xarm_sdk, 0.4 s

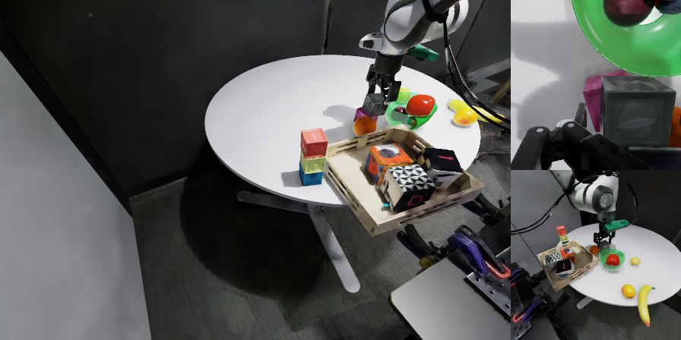R 645 -103 88, 0 0 -100, -95 32 0, 88. Camera 144 540 546, 66 -25 -71, -43 -90 -8
arm.set_servo_cartesian([644.8, -103.0, 88.2, 179.8, 0.2, -108.7])
arm.set_gripper_position(848)

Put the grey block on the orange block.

arm.set_servo_cartesian([644.6, -102.9, 88.0, 179.7, 0.2, -108.8])
arm.set_gripper_position(422)
